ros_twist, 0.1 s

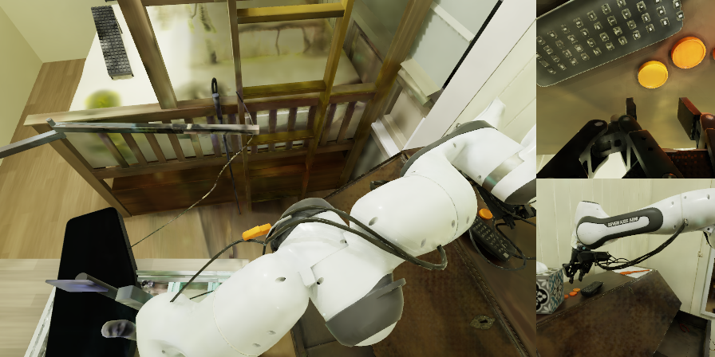R 770 351 310, 33 5 -94, -15 99 0, 44. Camera 154 9 950, 0 56 -83, 100 0 0

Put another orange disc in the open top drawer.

twist: {linear: {x: 0.001, y: 0.007, z: -0.044}, angular: {x: 0.00, y: 0.00, z: 0.00}}
gripper: {position: 0.044}
